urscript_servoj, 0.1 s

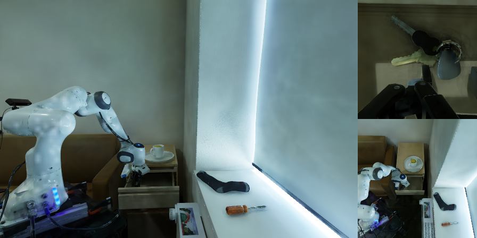R joints 35 66 -20 -104 79 157 -2, 540 105 191, 6 14 -99, 75 65 14, 44. Camera -210 -839 844, 79 60 -13, 61 -79 -1
servoj([0.6041, 1.1508, -0.3486, -1.8106, 1.3821, 2.7341, -0.0422])
rq_move(128)

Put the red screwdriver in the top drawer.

servoj([0.6479, 0.9865, -0.4020, -1.9624, 1.3258, 2.7055, -0.0154])
rq_move(129)
